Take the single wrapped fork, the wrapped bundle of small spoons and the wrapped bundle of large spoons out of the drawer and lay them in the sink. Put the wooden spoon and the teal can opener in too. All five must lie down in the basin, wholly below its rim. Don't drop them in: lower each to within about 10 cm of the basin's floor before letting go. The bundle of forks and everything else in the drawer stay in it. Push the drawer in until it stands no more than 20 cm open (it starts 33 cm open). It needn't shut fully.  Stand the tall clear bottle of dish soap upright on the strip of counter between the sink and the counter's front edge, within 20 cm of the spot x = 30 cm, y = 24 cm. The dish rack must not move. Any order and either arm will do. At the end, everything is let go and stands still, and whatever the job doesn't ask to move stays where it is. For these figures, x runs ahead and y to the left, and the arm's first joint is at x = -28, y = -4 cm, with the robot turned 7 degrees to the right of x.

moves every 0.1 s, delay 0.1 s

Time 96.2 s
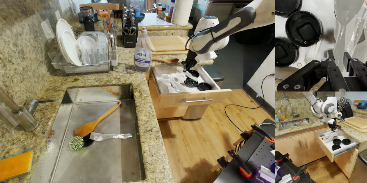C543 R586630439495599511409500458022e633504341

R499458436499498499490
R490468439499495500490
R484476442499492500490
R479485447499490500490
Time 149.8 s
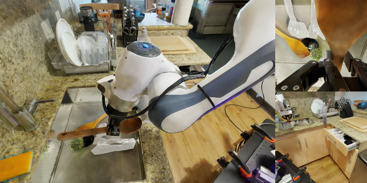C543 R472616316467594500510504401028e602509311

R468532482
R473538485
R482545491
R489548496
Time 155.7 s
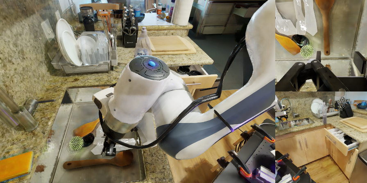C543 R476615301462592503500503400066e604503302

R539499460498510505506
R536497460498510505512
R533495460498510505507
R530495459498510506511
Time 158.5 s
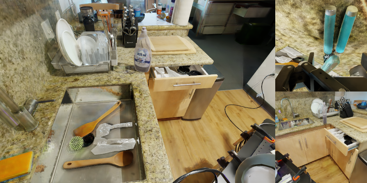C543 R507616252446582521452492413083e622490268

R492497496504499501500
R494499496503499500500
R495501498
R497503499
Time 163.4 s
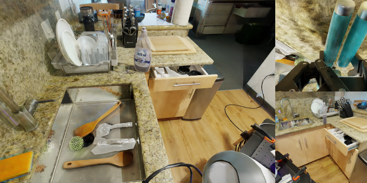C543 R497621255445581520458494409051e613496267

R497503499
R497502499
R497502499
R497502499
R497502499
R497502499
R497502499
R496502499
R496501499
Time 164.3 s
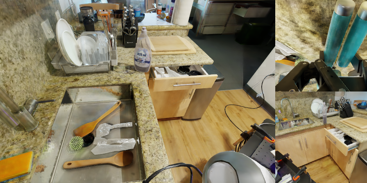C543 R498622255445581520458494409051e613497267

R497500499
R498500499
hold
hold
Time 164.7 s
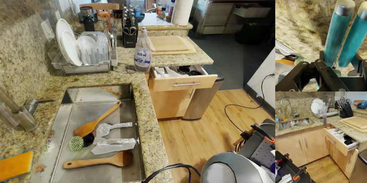C543 R497622255445581520458495409051e612497267

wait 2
R491501510500497499490
R481503520500493497490
R472504529499489496490
R466506533498486495490
R464505534498485495490
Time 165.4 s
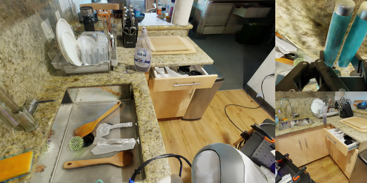C543 R491623262447583518463496407051e609499272

R464503531498484495490
R464500528497482494490
R464497525495479494490
R463495527495478494490
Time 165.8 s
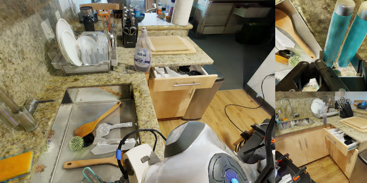C543 R481623272450586507477495403051e603503286

R463494529496478494490
R463494529496479494490
R463494527496480494490
R462498525495479494490
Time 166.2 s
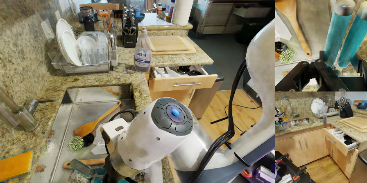C543 R472622284456590495495493400051e599510304

R462501524495478494490
R466513520495481495490
R470525516495485497490
R479537508496490498490
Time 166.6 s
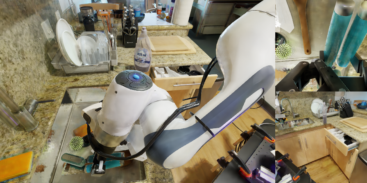C543 R464623293463592486512490401051e596520314

R487544500497493499490
R493546495498495500490
R496544493499497501490
R495541494500497502490
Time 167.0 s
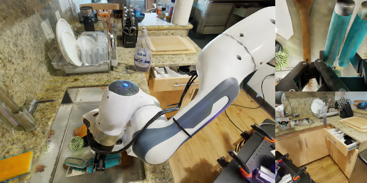C543 R464638294467592481515485402051e592531317

R494539497501498503490
R493527499502498503490
R492524500502498504490
R491520500503497504490
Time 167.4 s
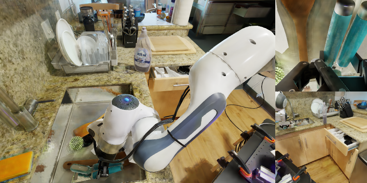C543 R465650293467592480515484402051e590538318

R491518500503497504490
R492514499503497503490
R492512499503498503490
R491509499503498504490
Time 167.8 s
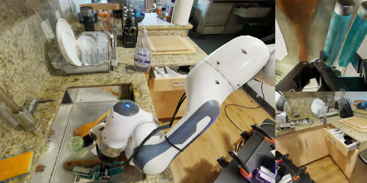C543 R465656293468592480515484402051e588542317

R491508500503498504490
R492507500503497504490
R492507500503497503490
R492507500503497503490
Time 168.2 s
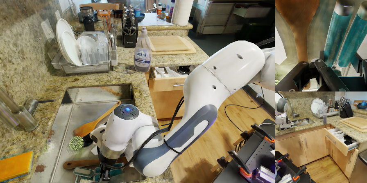C543 R465659293467592480515484402051e588544317

R492507499503498503490
R492504499503498503522
R492501499503498504522
R492499499502498504522
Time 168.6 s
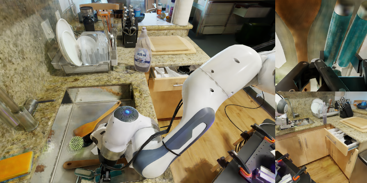C543 R465661293467592480515484402058e587546317

R494499500503498503515
R496500499503498502505
R497501499502497502500
R497501499502498502500
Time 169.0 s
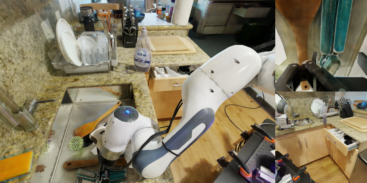C543 R463660293466592481516485402073e587546316

R498502500
R499502501
hold
hold
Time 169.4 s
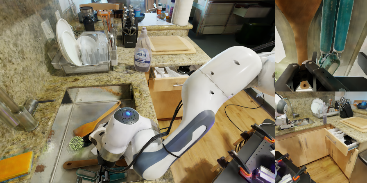C543 R463661293465592481517487402073e587546316

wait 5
R503476501
R505452502
R509429503
R516413504
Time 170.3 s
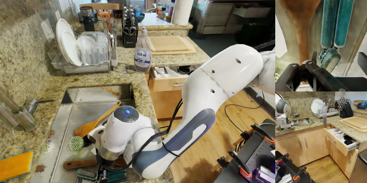C543 R460653293461590482518488402073e588542316

R523433503499500496500
R531435505499500494500
R535436505499500493500
R540434516499502494500
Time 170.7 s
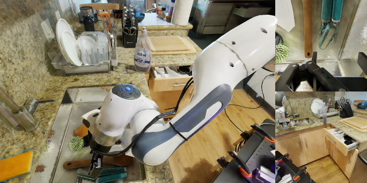C543 R460633296460590482518488402073e593529318

R544432527500504495500
R548444535501505495500
R550458537501506495500
R550470535501506495500
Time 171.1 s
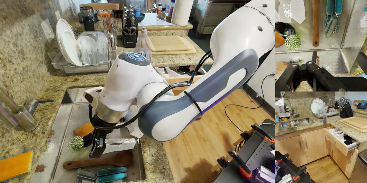C543 R464614306458589484512489401073e601517321

R548477533501505495500
R545478531501505496500
R543478531501505497500
R541476531500506497500
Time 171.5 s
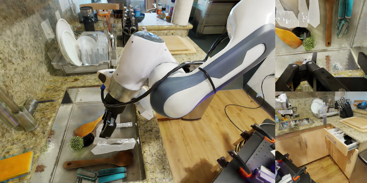C543 R472608319458590488506490401073e609509324

R541476531500506498500
R540476531500506498500
R540476531501505498500
R539476531501505498495
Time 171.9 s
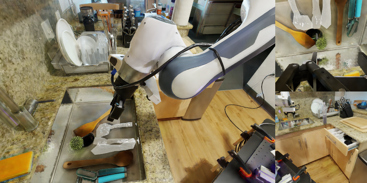C543 R478601331456589492499491400073e616503325

R539477530501506499495
R539477530501506499495
R539478530501506498500
R538478530501506499500
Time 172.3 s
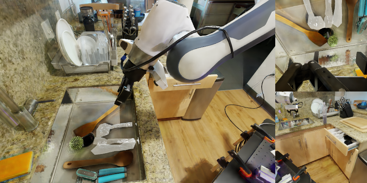C543 R484593343454589496493492401068e622498325

R538479529501506499500
R538479529500505498500
R538480528500505498500
R537480528500506498500
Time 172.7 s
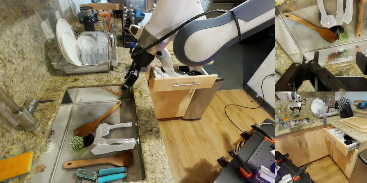C543 R489586356452588500487493401068e628495325

R538481528500506497500
R538481527501506497500
R538481526500505496500
R538482525500505496500
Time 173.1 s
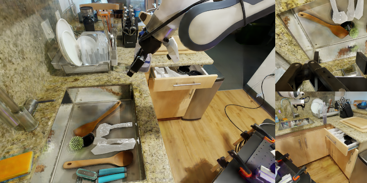C543 R495579368450586505480494402068e633492324

R538482525500505496500
R536482526500506496500
R536482526500506496500
R534481526499506496500
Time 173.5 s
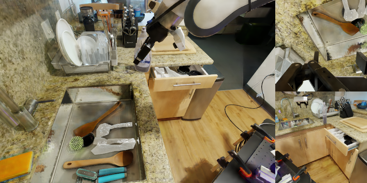C543 R502573380450586510474496404068e636489323

R533480527499506497500
R532480528499505497500
R532480529499505497500
R532481529499505497500
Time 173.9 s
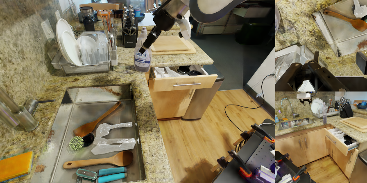C543 R508566392450585515467497405068e639488322

R531481529499506497500
R531481529499506497500
R530481528499506497500
R530481528499506497500
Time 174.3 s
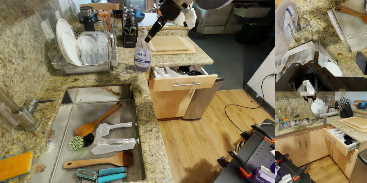C543 R514559404450584520461499408068e641488322

R529481528498506497500
R529481528498506497500
R528480528498506497500
R525483530498506498500
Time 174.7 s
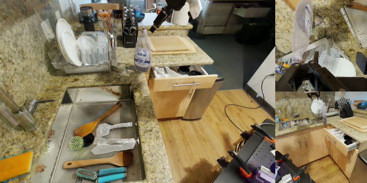C543 R522552417452584525454501411068e643488324

R521485532498506498500
R512494535497506498500
R502501538497505498500
R491512536496504498500
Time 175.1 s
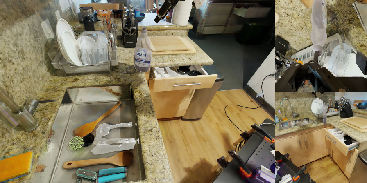C543 R526547427453583529450502413068e642490327

R482518530496503499500
R479520523496502499500
R484516513496502499500
R487513509496502498500
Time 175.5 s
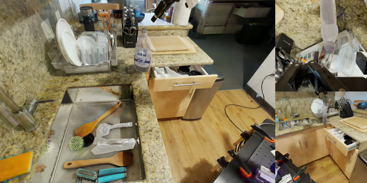C543 R521551436452583530450502414068e639496334

R490510507496502498500
R492509506496502497500
R493509505496502498500
R494509504496502498500
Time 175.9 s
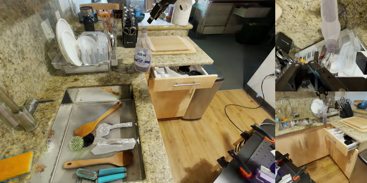C543 R518553439452583529450501413068e636500338

R495509503496502498500
R496509503497503497500
R496509503497503497500
R497507501497503498500
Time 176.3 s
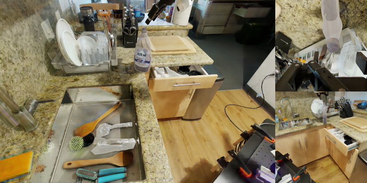C543 R516554441452583529450501413068e634503340

R499506499497502498500
R502504498497502498500
R503503498497502498500
R504503497497502497500
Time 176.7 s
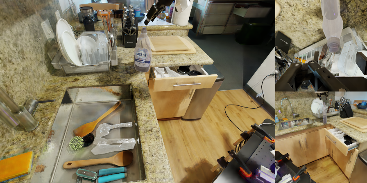C543 R515555441452583529450501414068e633504341

R504504496497502497500
R503503497497502498500
R501502498
hold
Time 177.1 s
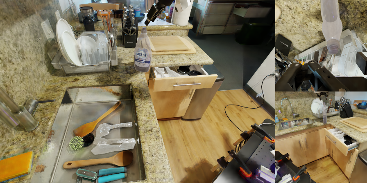C543 R515556441454584527449500414068e632504341

hold
hold
hold
hold
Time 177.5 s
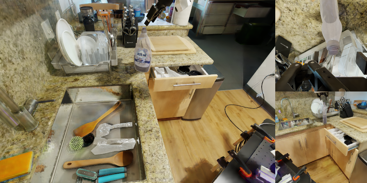C543 R515556441454585527448500415068e631505341

hold
R495510503
R490520507
R485528510
R482531512
R481528512
R482523512
